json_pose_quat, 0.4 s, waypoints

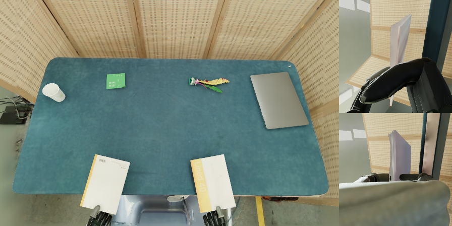R 148 -212 32, 91 -7 40, 40 3 -91, 14, tips -8 98 108, -29 116 142, -33 74 91, -46 79 77, -59 77 63. L 137 264 32, 90 -2 44, 44 -6 -90, 10, tips 3 109 97, 25 120 128, 34 86 85, 42 90 61, 55 91 48. Camera 222 -6 854, 36 0 -93, 3 -100 1
{"right": {"position": [0.148, -0.212, 0.032], "rotation": [0.585, -0.359, 0.414, -0.598], "gripper": 0.014, "thumb": [-0.008, 0.098, 0.108], "index": [-0.029, 0.116, 0.142], "middle": [-0.033, 0.074, 0.091], "ring": [-0.046, 0.079, 0.077], "little": [-0.059, 0.077, 0.063]}, "left": {"position": [0.137, 0.264, 0.032], "rotation": [0.580, -0.378, 0.369, -0.621], "gripper": 0.010, "thumb": [0.003, 0.109, 0.097], "index": [0.025, 0.120, 0.128], "middle": [0.034, 0.086, 0.085], "ring": [0.042, 0.090, 0.061], "little": [0.055, 0.091, 0.048]}}

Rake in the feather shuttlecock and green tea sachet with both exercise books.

{"right": {"position": [0.185, -0.210, 0.095], "rotation": [0.540, -0.504, 0.211, -0.640], "gripper": 0.000}, "left": {"position": [0.171, 0.269, 0.090], "rotation": [0.617, -0.213, 0.502, -0.568], "gripper": 0.000, "thumb": [0.003, 0.109, 0.098]}}
